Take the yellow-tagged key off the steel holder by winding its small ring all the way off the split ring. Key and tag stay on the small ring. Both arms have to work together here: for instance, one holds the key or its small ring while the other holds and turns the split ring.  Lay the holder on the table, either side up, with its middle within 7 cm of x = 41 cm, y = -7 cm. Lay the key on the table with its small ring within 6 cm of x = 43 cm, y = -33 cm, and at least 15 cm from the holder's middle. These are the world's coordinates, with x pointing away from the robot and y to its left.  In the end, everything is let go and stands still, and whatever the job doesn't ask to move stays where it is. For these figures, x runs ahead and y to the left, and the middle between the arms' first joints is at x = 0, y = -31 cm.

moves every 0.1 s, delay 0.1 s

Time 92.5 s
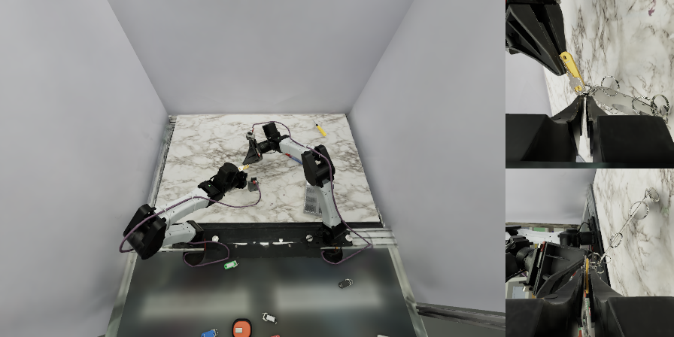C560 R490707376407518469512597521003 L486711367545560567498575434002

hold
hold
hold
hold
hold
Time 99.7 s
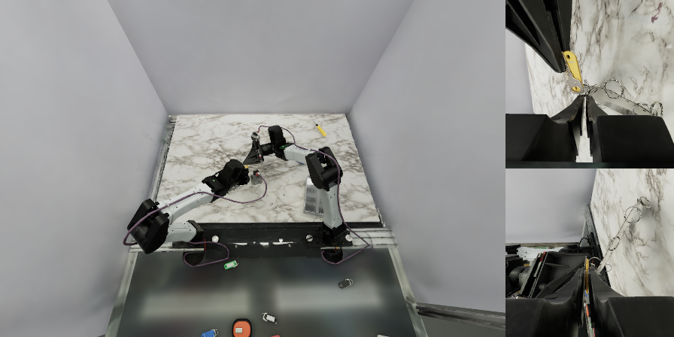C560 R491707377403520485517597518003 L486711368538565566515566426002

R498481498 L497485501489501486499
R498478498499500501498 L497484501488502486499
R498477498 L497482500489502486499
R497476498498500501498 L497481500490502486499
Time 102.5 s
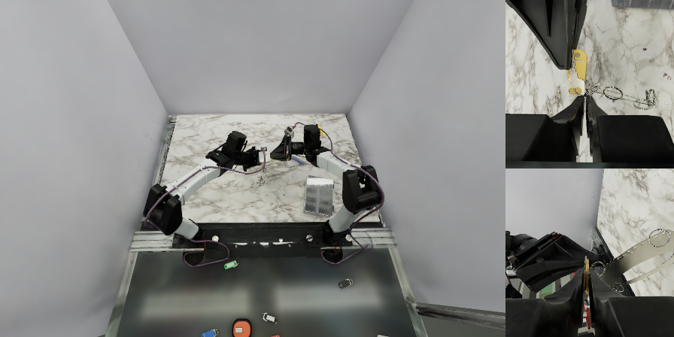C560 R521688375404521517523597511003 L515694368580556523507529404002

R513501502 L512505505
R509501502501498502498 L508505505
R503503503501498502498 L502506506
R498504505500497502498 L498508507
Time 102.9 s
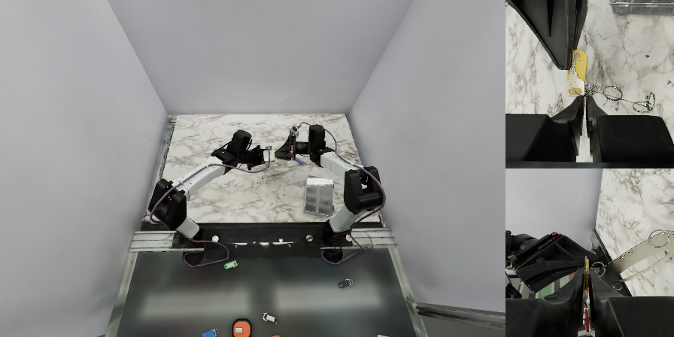C560 R525688376404521520523597512003 L519694369581555522506530405002

R493506509499497502498 L493510511
R489508514499496502498 L489511515
R485509519500496502497 L485512520
R482506522501496502497 L482510522
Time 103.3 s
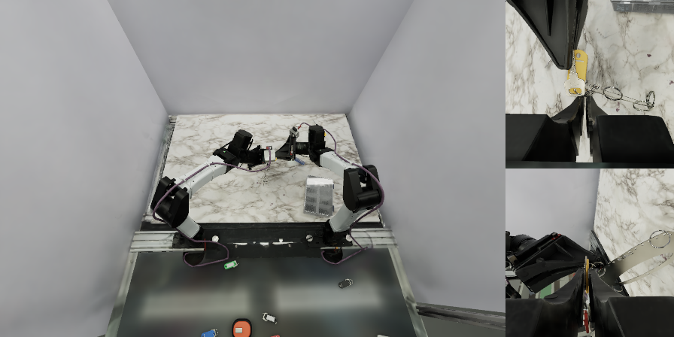C560 R525691378404522520524597510003 L519697371580556521506528404002

R480503522502497503497 L482507522
R480502522502497503497 L482506521
R481503521501497503497 L483506519
R481503520501497503497 L484507518
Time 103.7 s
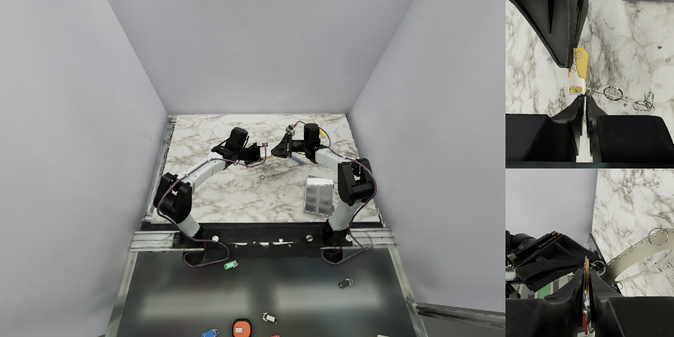C560 R521694383404522520524596511003 L515700376580556521507527404002

R481503519501497503497 L484506517
R482503518501497503497 L484506517
R482503517501497503497 L483506517
R482503517501498503497 L483506517
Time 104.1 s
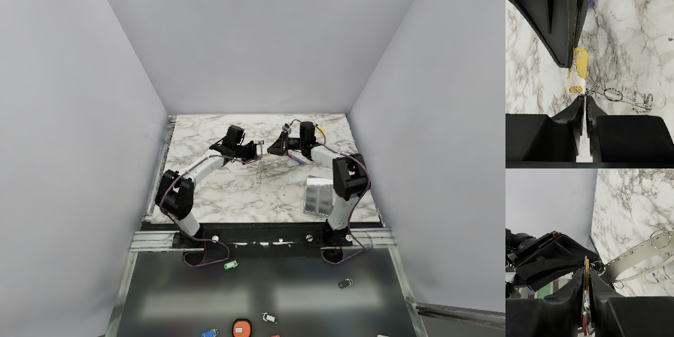C560 R518696388404521519524596511003 L512702381580556521507527404002

R484503513500498502497 L486506513
R485504511500498502497 L486507511
R485505510499497502497 L486508510
R485506510499497502497 L485509511
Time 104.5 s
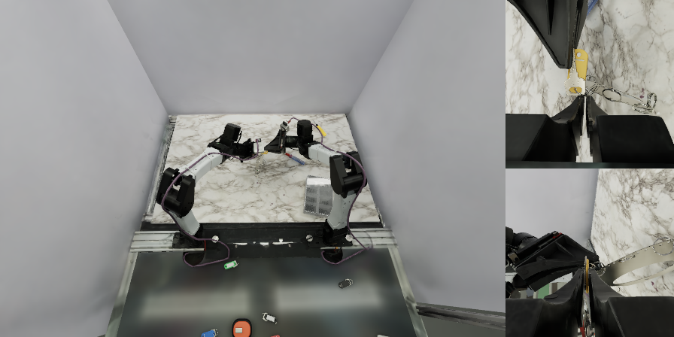C560 R516696391404521520523596513003 L509702384581555521506528404002

R486506508499497502497 L487509509
R487507507499497502497 L487510507
R486507507499497502497 L486511507
R485508508498497502497 L484512509498499502499
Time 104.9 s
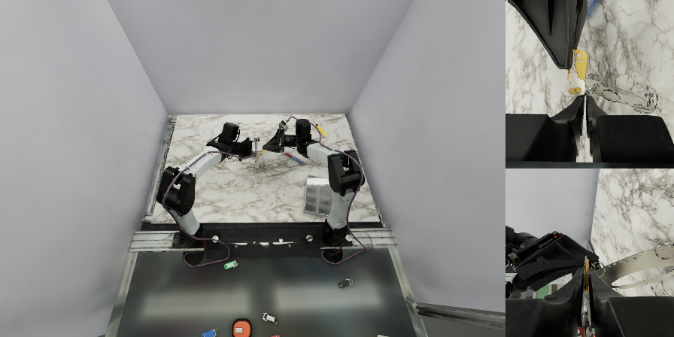C560 R514696393404520520523596513003 L508702386581554522506529404002

R485508508498497501497 L485512508498499502499
R487508505498497501497 L487511506497499502499
R489507503498497501497 L489511503497499503499
R491507501498497501497 L490510502497499503499
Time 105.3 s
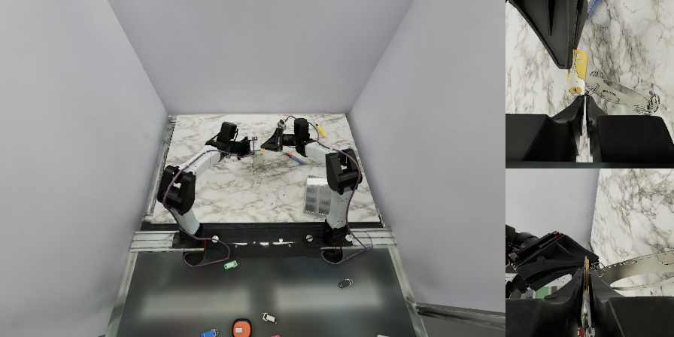C560 R513697395404520520523596513003 L507703388582553522506529405002

R491507501498497501497 L490510502497499503499
R491507501498497501497 L490510501497499503499
R491506500498497502497 L491509500497499503499
R492506500498497502497 L493509498497499503499
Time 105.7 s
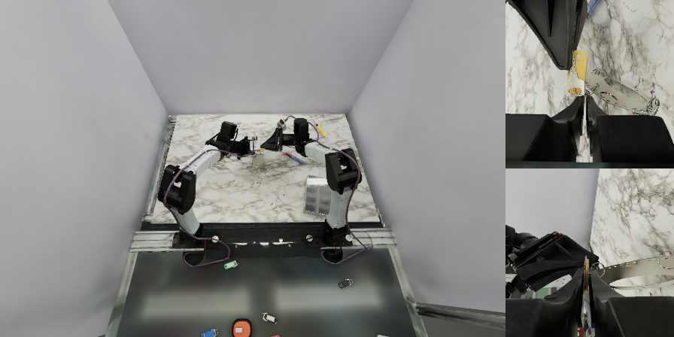C560 R512698395404520520523596513003 L506704388581554521506529405002

R495503499499497501497 L495506498498499502499
R498497500 L498500500
R500493501 L499497502
R501493501 L500496502
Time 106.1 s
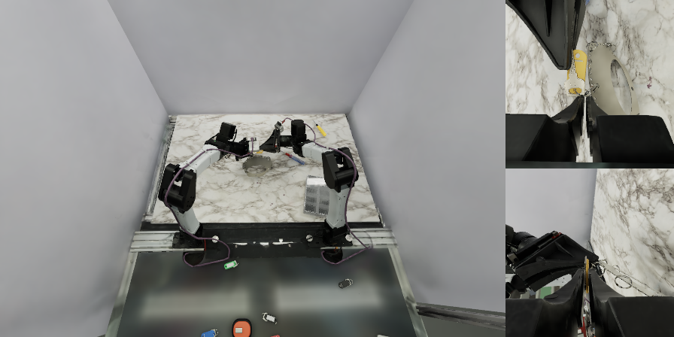C560 R510700395404520517522597511003 L504706388580556520506526404002

R501494500 L500497501
R501495500 L500497501
R501495500 L500497500
R501495500 L500498500
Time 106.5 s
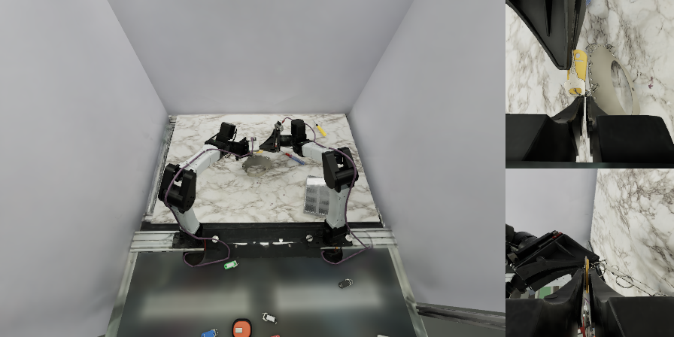C560 R510700395404520518522597511003 L504706388580556520506527404002

R501496499 L500498500
R501497499
R501498499
R501499499
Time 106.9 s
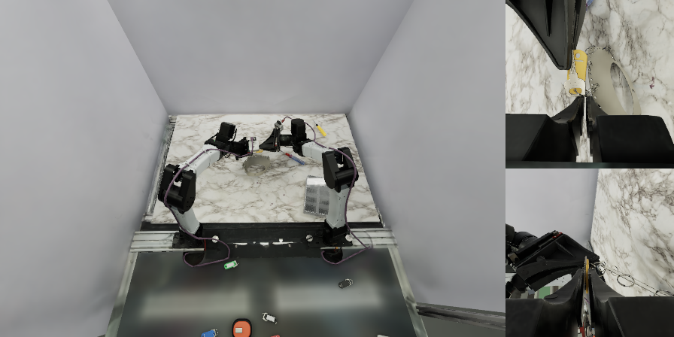C560 R510699395404520517522597512003 L504705388580556521506527404002

R501499499
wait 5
R502499498 L500500499502500502499
R502499497 L500500499504500504499
R503499497 L500500499505500505499
R504499496 L501500499506501506499
R504499496 L500500499507501507499
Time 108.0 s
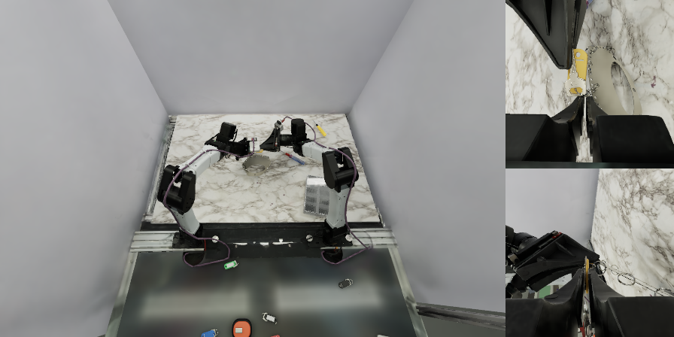C560 R510699395403519517522597512003 L504705388578558523506530405002

R504500495 L500500499508501507499
R504502494 L499502498507501508499
R504503494 L499503498507501508499
R504505494 L499504499505501506514
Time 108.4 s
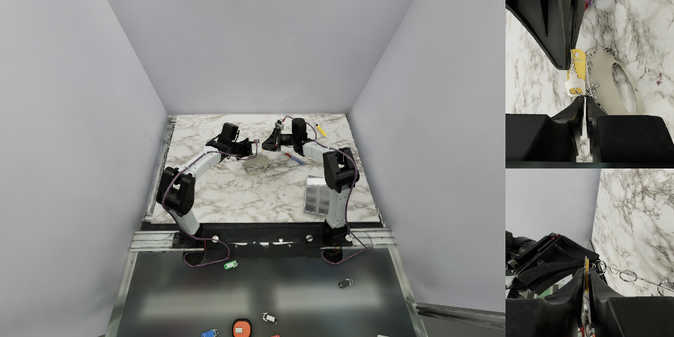C560 R511698395403519517521597513003 L504704388575560527505537407002

R503505495 L498504499503501505507
R503505495 L498504499501501503505
R501508495 L500497505504501501500
R500513494496500499498 L503492508506501500500
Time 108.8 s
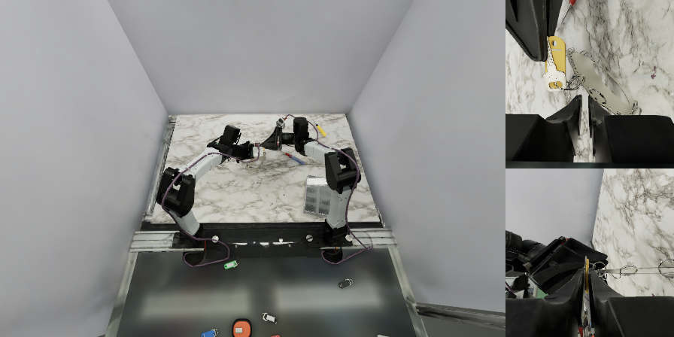C560 R512695395403518518520597515003 L503707385572565526503535406007

R499515494495500499498 L503491510507501499500
R499513494495500499498 L504490510507501499500
R499509497497500499498 L502489509506501498500
R498505499 L501489508505501498500
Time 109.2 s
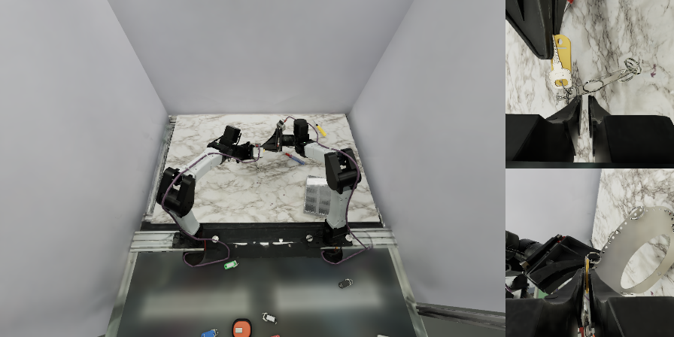C560 R512697394403518518521597514003 L503708385571565526502535406007

R498504499 L500488507505500498500
R498504499 L498488505504500498500
R499503500 L496486505504500498500
R499503500 L495485504503500498500
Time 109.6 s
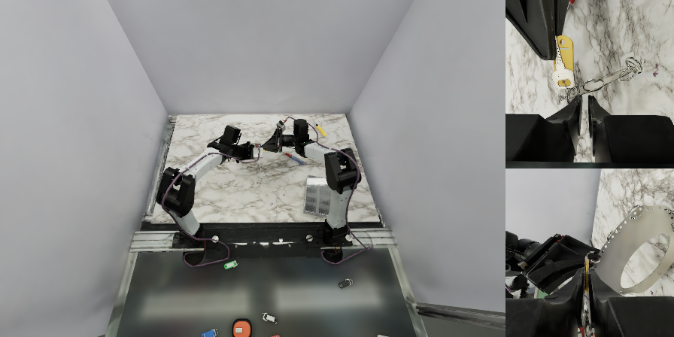C560 R512698394403518518521597513003 L503708386571565526500537407007

R500503501 L495485503503500498500
R500503500 L497485502503500497500
R500503501 L497486502502499497500
R500503501 L497488502501499498500
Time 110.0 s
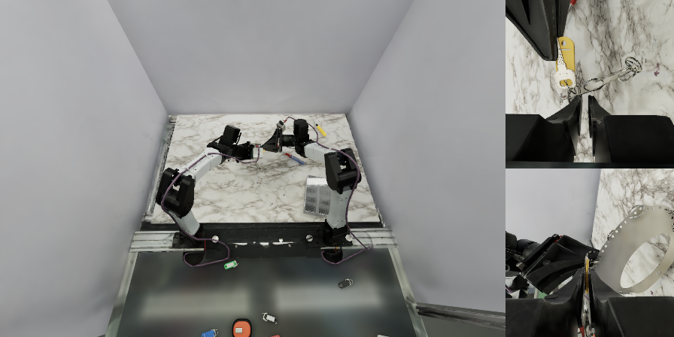C560 R512698394403519518521597513003 L503707386571565527500539408007

R500503500 L497490502
R500503500 L497490502
R500503500 L497490502
R500502500 L498491502
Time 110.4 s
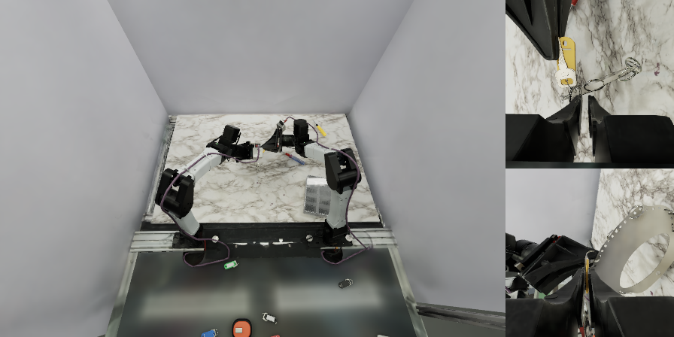C560 R512698394403519518521597513003 L503706386571564527500539408007

R500502500 L500493502
R500502500 L502495501
R500502500 L502498500
R500502500
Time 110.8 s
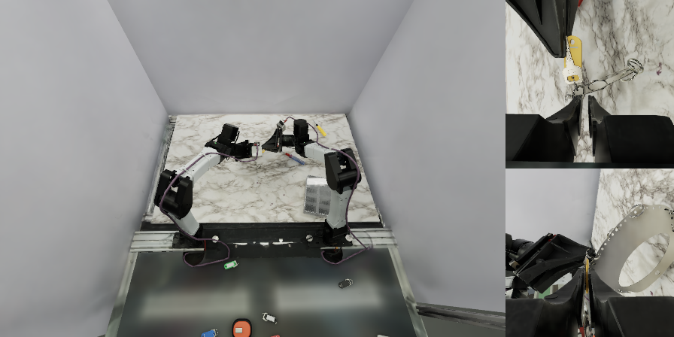C560 R512698394403519518521597513003 L502704386572563528501540408007

R500502500
R500502500
R500502500
hold
hold
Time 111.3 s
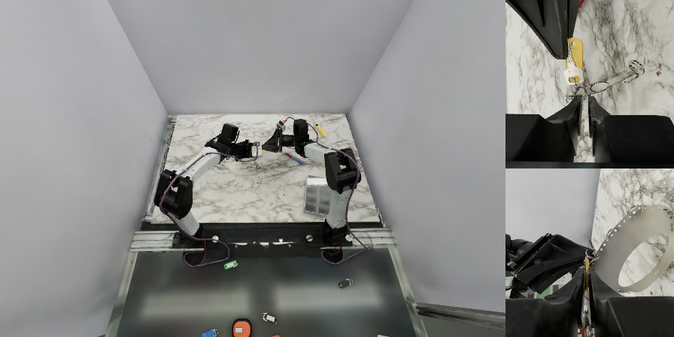C560 R512698394403519518521597513003 L502703386572563528501540408007

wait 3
R499499500 L499500500
R499497500 L498499499
R498496500 L496498498
R498494500 L495496497
R498492500 L492494496
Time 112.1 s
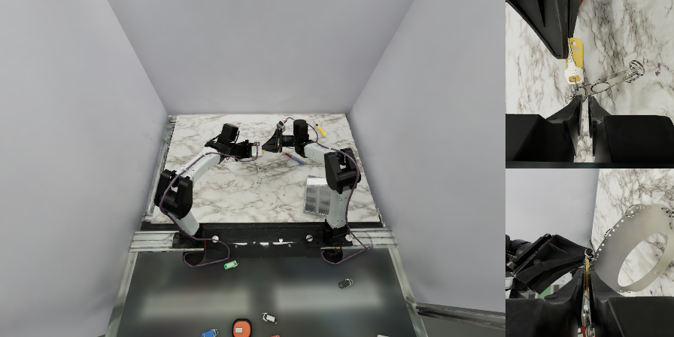C560 R512699394404519518522597512003 L502704386572563528501539408007

R497490500 L491491495
R496488501 L491491496501500496500
R496485501 L492493496500500494500
R496482502 L491495496498499490500
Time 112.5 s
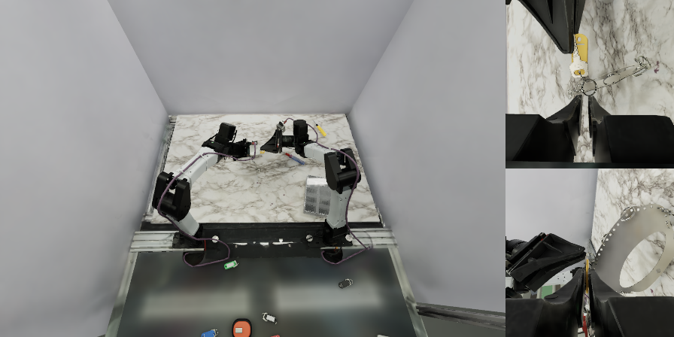C560 R512699393404520517522597510003 L500701386573562529503540408007

R497479502503500501498 L492498496497498487500
R497476503504501501498 L493497496497498484500
R498474503504500501498 L494494498497497482500
R498472502505500501498 L497490498498498481500
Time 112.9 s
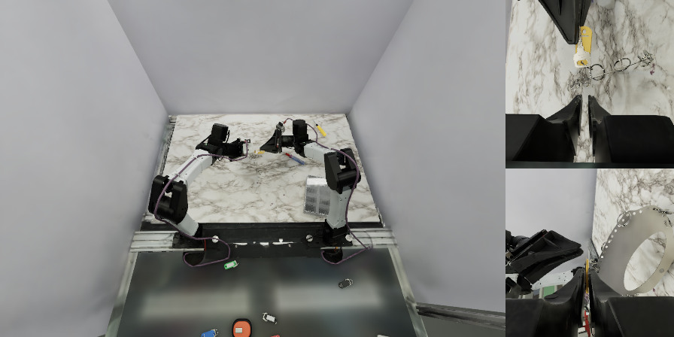C560 R512699393404521517523597507003 L496700385578555529510535407007

R499469502506500502498 L498488499498497480500
R499468501506500502498 L500488499498498479500
R500466501506500502498 L501488499498497479500
R500463501507500502498 L502488499499498480500
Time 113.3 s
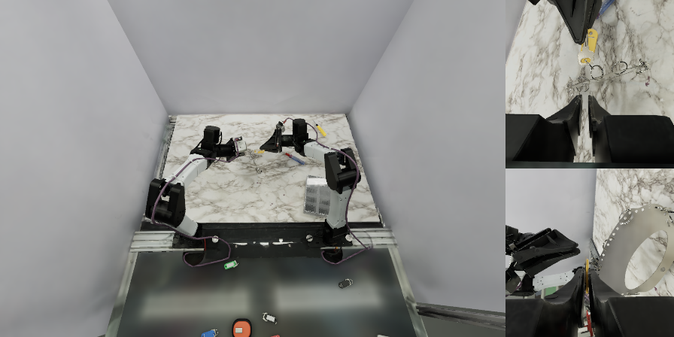C560 R512699394404522517523597506003 L494697384585542531520529406006

R501461501508500502498 L503487499499497480500
R501462501508500502498 L503486499500497481500
R502464501507500502498 L503487500500497482500
R501466500507500502498 L503487501500497484500
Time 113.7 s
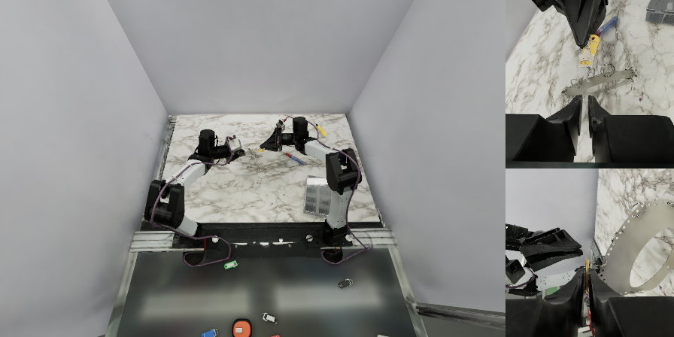C560 R512696394404523517524597505003 L495695384590527533528520406006

R501466500508500503498 L503487501500497485500
R500466500509500503498 L502490501501498487500
R500466500509500503498 L501494501500498489500
R500467500509500503498 L500498501501498493500
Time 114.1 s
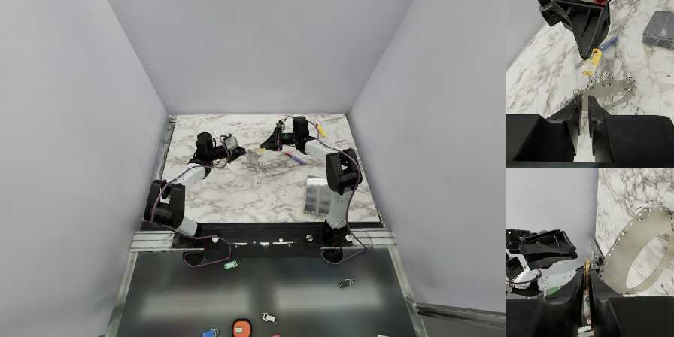C560 R512695394404523516524597504003 L496691384593515534532515407006

R500467500509500503498 L500502502500498496500
R500468500509500503498 L499507501
R500468500509499503498 L498510501
R500471501508499502498 L498511501
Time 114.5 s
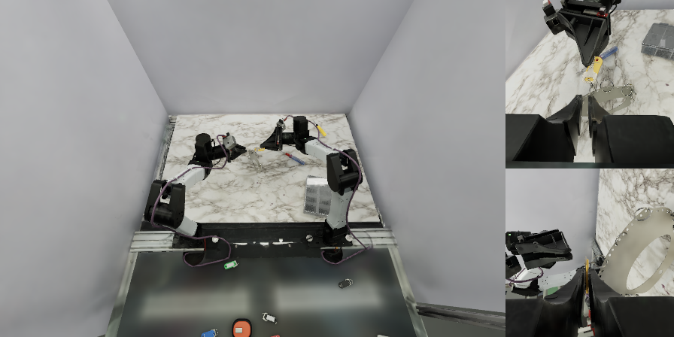C560 R512693393404522517524597506003 L496688384593510535533515407006

R500479501506499502498 L498511501
R500492500 L499508502
R500504498 L499504503
R500508499 L499501503
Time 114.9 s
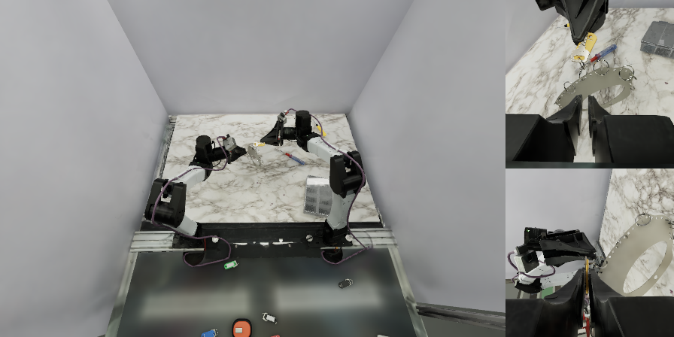C560 R512685394404519519521597513003 L496691383593510535533513407006

R500508499 L499500502
R500508499
R500508499
R500508499
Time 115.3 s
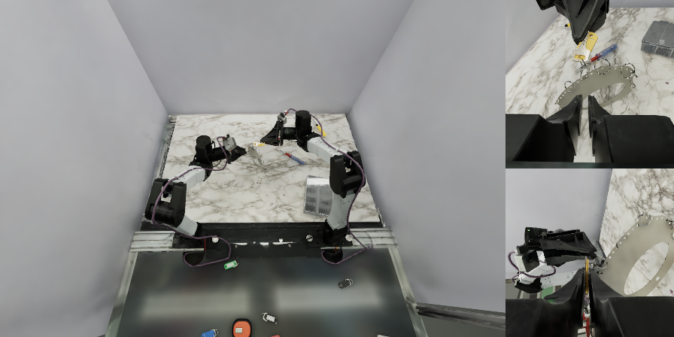C560 R512685394403518518521597513003 L496691384593510535534513407006

R500508499
R500508500
R500508500
R500507500
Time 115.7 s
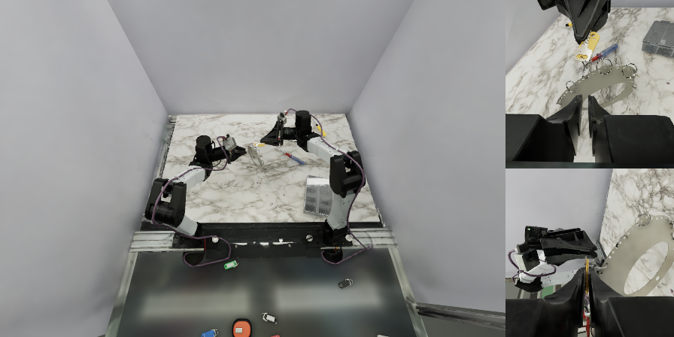C560 R512685394403518518521597513003 L496691384593510536534514407006

R500505500
R500503500
hold
hold
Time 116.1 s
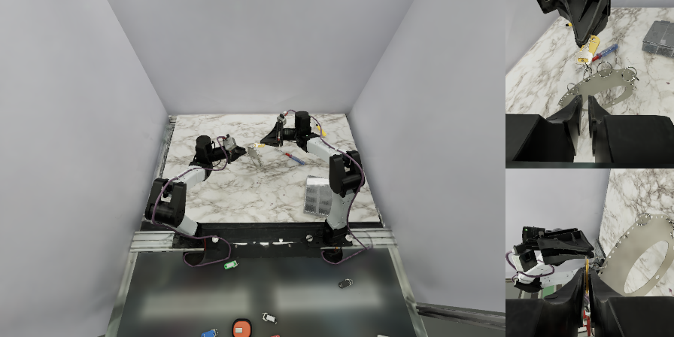C560 R512686394403519517521597512003 L496691384593510536534514407006

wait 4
L500500500499499499500
L500500500498497498500
L501501499496494496500
L501501499494492494500
L503500498494491492500
L504496499494490490500
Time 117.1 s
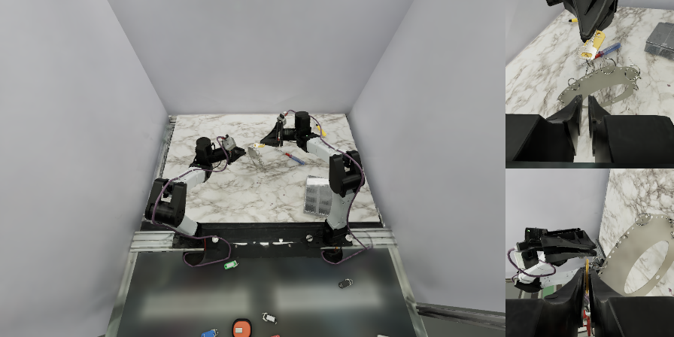C560 R512687394403519517521597512003 L495693384591511541540508409006

L506493498494489489500
L508492498494488488500
L508491499494487487500
L507489500494486486500
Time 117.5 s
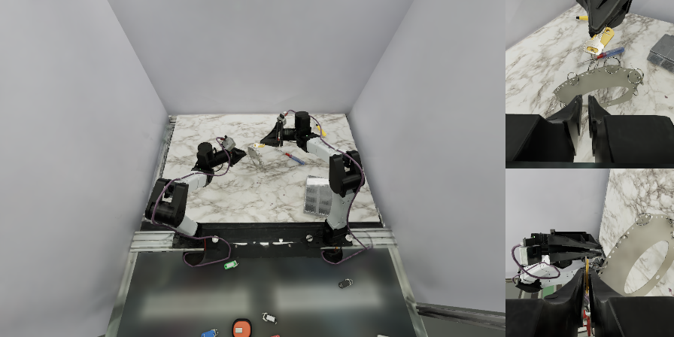C560 R512687394403519517521597512003 L495696384586508550550496414006

L507488501494485486500
L507487502494485486500
L507487502494485486500
L506487503494485486500
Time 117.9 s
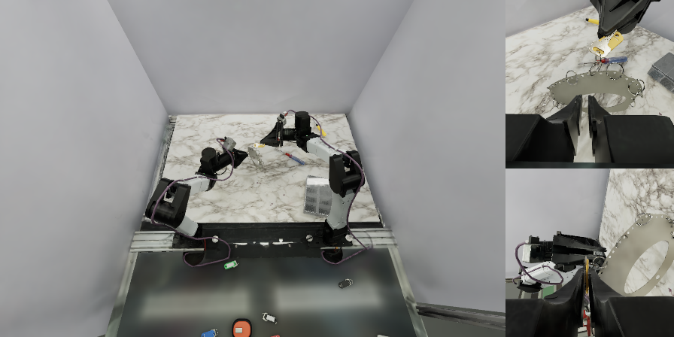C560 R512687394403519517521597512003 L497697385580506560560482422006

L506487503495486486500
L506487503495486487500
L506488503496487487500
L505489503496488488500
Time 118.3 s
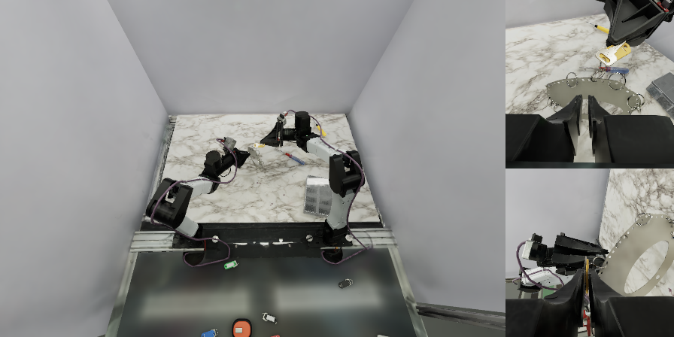C560 R512687394403519517521597512003 L498697386571504570568470433006

L504490502497490490500
L504492502498491491500
L504492500499494493500
L503492499501497495500
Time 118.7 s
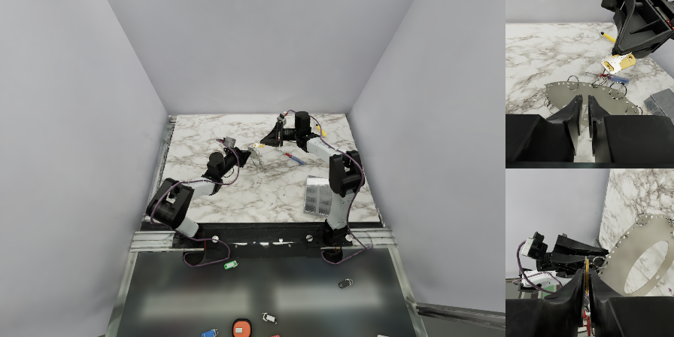C560 R512687394403519517521597512003 L499696387564503576571461442006

L503493499502499496500
L504493498502500497500
L504494498502500497500
L504495497
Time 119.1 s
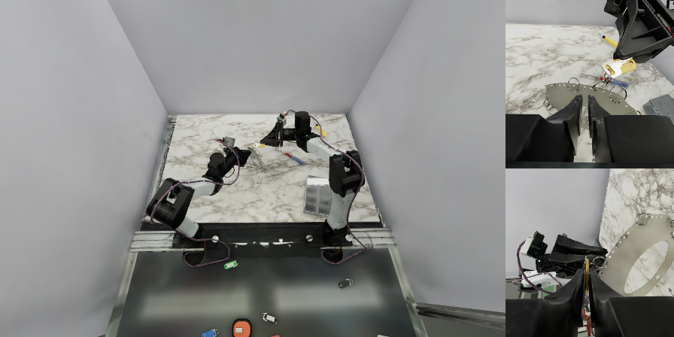C560 R512687394403519517521597512003 L499696388562502578572459444006

L503497497
L502498498
hold
hold
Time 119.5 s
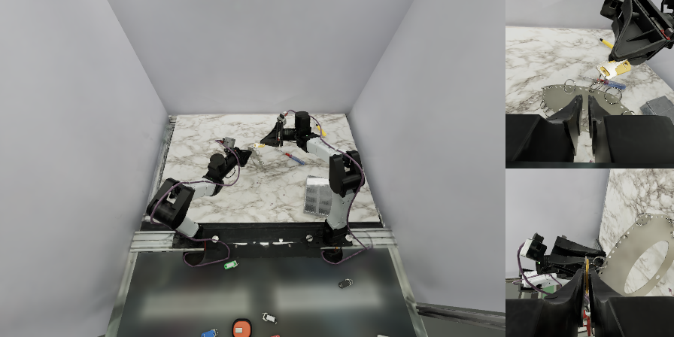C560 R512687394403519517521597512003 L500695387563500578571459443006

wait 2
L501500500
L502499501
L503499501
L504498502
L504498504
L505498505
